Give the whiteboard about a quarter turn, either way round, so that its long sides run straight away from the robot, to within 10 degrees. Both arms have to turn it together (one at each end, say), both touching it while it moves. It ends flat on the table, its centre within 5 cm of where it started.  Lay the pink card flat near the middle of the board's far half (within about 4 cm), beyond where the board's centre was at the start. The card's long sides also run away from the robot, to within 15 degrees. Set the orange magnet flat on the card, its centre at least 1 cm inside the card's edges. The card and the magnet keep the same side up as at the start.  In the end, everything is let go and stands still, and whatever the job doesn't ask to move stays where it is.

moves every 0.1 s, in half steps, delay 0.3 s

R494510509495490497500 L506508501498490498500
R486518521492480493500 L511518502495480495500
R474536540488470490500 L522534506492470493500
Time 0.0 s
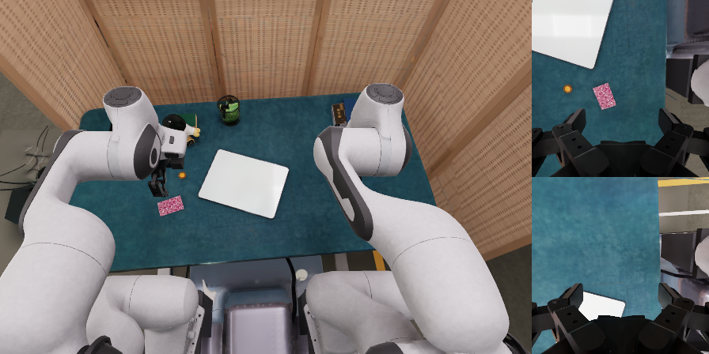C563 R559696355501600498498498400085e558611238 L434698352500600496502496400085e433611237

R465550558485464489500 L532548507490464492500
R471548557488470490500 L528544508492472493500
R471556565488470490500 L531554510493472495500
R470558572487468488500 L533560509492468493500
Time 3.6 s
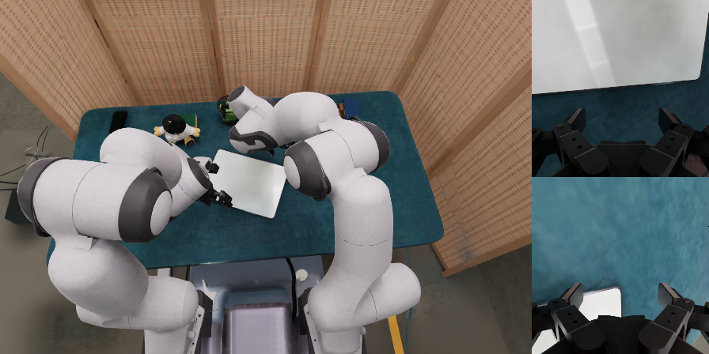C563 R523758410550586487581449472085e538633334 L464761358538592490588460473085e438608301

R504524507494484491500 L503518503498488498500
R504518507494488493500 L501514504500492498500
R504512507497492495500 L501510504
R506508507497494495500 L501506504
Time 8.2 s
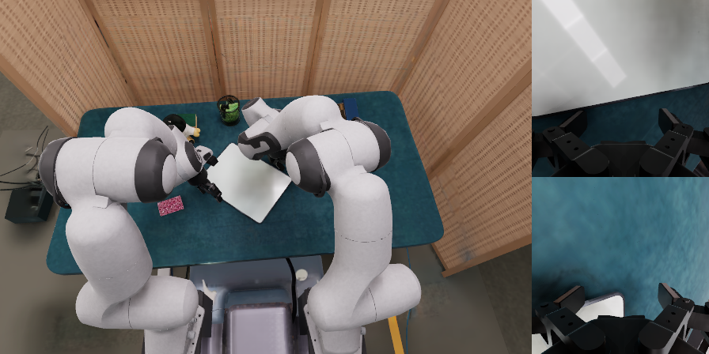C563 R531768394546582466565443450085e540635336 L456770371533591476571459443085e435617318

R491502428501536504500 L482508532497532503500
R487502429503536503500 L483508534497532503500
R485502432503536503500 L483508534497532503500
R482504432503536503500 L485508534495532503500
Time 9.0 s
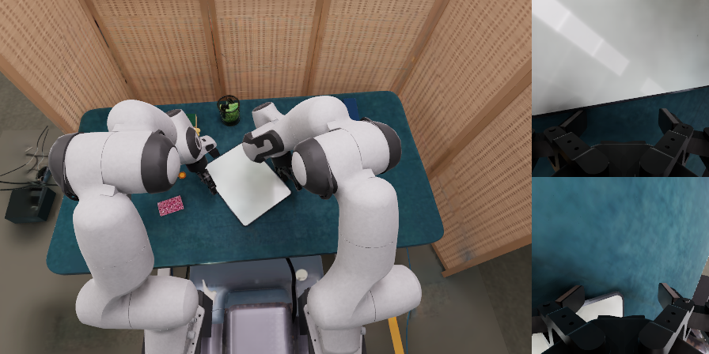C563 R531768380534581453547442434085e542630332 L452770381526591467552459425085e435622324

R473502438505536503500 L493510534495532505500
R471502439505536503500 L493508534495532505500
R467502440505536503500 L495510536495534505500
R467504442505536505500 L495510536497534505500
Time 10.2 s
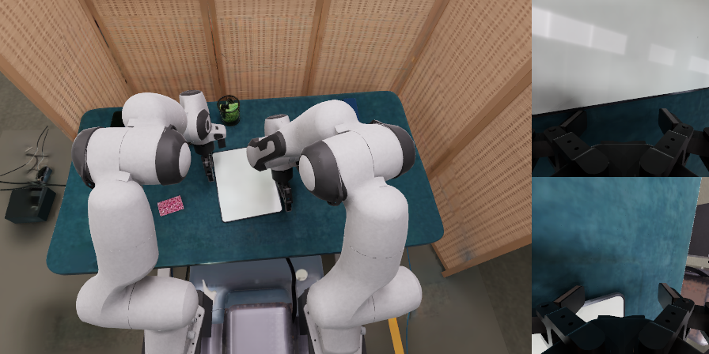C563 R523768361512581443516442420085e544624327 L452770395510591460516459410085e437631333

R474502473504520501500 L499506513495516507500
R473502471505520503500 L499504513495518507500
R474502475505520503500 L498504511495516507500
R479502480505516503500 L497506507497512507500
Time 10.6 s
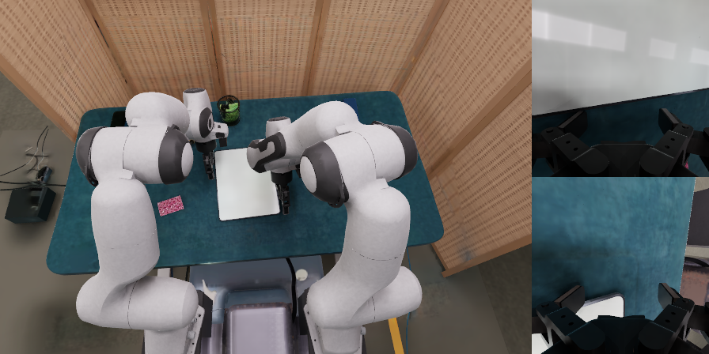C563 R521768359509582443510442419085e545623326 L453770398508591460510459409085e438633334

R484502483505512503500 L497506503497508507500
R485502487505510503500 L494506499497506507500
R487504488504510501500 L493506497497506507500
R487504488504510501500 L493506497497506507500
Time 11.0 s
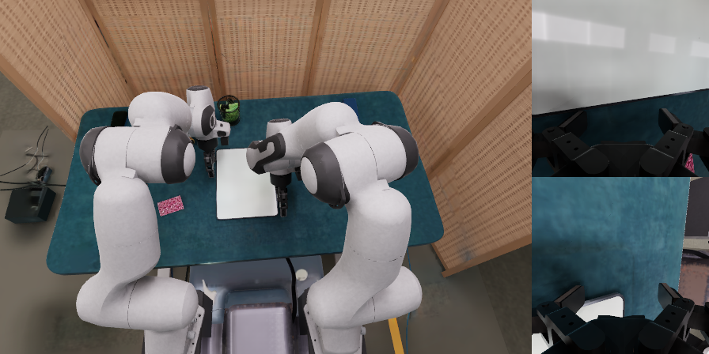C563 R519768357506581442507442419085e545622325 L453770400506591460506459409085e439634335

R488502490504508501500 L495506497497504505500
R492500491504504501500 L495504497
R495498497 L495502497
L495500497
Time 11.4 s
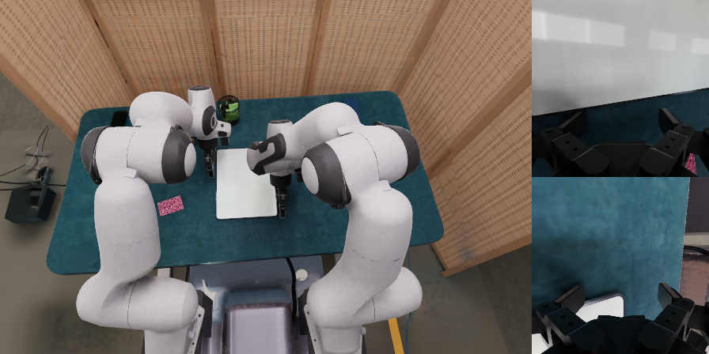C563 R518768356504582443504443418085e545622324 L453771400504591459504459409085e439634336

L495500497
L497498497
L497498497
L497498497
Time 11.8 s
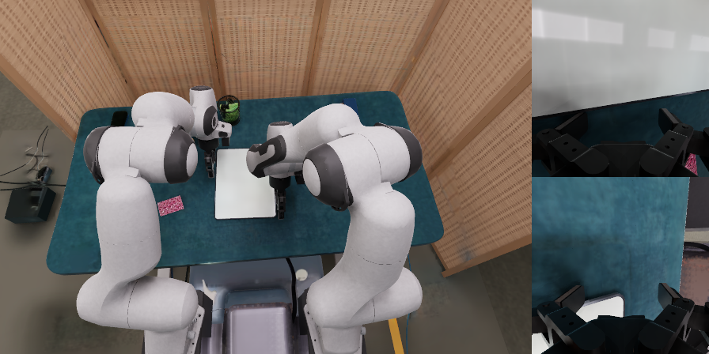C563 R517768355503583444504444417085e545621323 L453771400503591458503458409085e439635336

L497498497
L497498497
L498498498
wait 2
R507484505 L490478500502498502500
R512466508 L484458503504496501500
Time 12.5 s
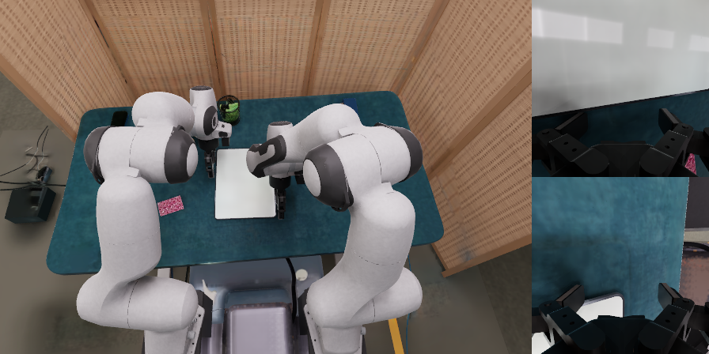C563 R517768355503583444504444417085e546621323 L453771399503591458504458409085e440635336

R541440512502500500500 L457436482513492503500
R570416514504500501500 L434418461521488504500
R593422507508500500500 L425430436526486505500
R607434496510498500500 L428448419527486502500
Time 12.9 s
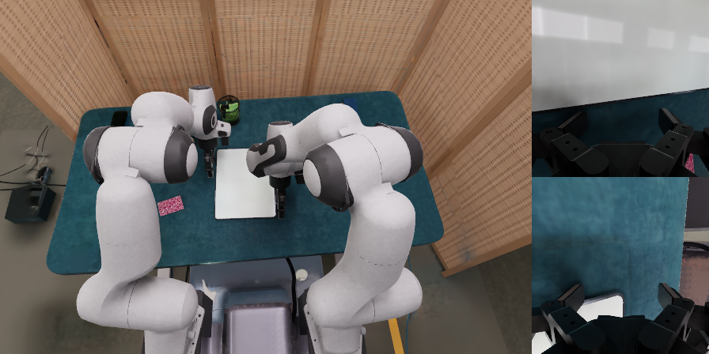C563 R518767356503583445503445417085e546620322 L452770400502591458505458409085e439633335

R611450483512494499500 L433466408527486502500
R585466478510494498500 L456478426521490502500
R581476479512492499500 L458484427523490501500
R584482482516492499500 L457486431525490503500
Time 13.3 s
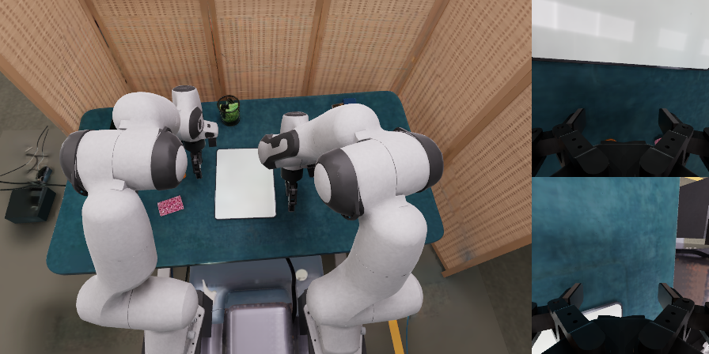C563 R528759359500586449501449414085e550615316 L441763394502594467513467407085e436624326

R595482484518492498500 L450486427527488502500
R577482486514494499500 L459482441523490501500
R581480485516494499500 L457480440523490501500
R583480487518494498500 L452480439525490503500
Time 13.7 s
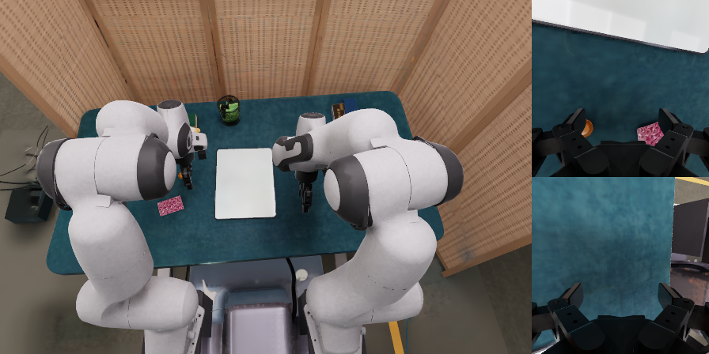C563 R539756358500588453502453412085e553611309 L433763383502597475519475405085e434617317

R593480486520492498500 L447484432528490504500
R577482486516494499500 L457484444521492504500
R581480485516494499500 L462500447521492502500
R585480486518494500500 L464516455523490503500
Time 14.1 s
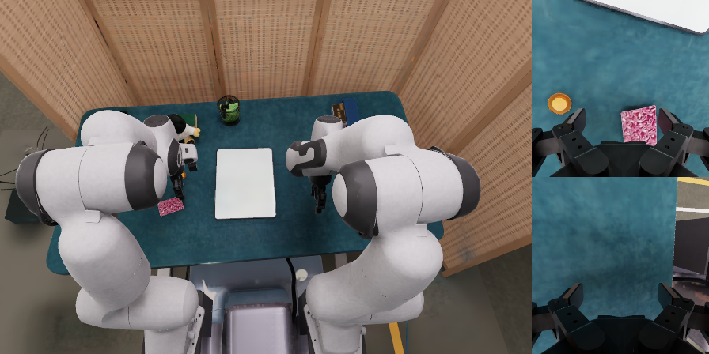C563 R550756357500592460501460408085e556609303 L426763375502599483525483405085e432612310

R593480486520492500500 L462530455525490503500
R601480485520494500500 L472536465521492502500
R605478482520494500500 L483536479516494501500
R601478483520494500500 L491536496513498501500
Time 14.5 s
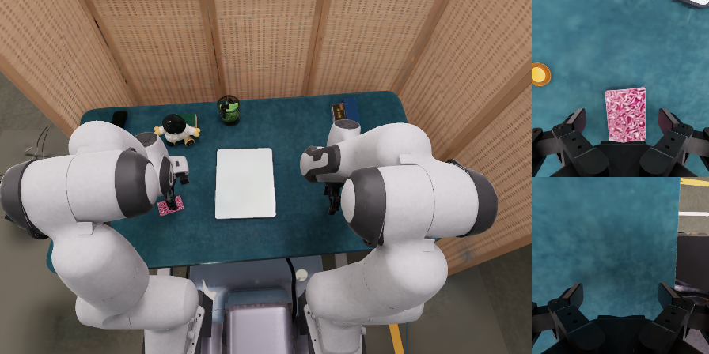C563 R561754357500595468501468405085e559607298 L420765366501600492530492405085e430610306

R601478483522494499500 L498524509510500500500
R599480483522492497500 L501514512508502500500
R594480482520492498500 L501506514506502499500
R587482484518492498500 L499500515506502499500
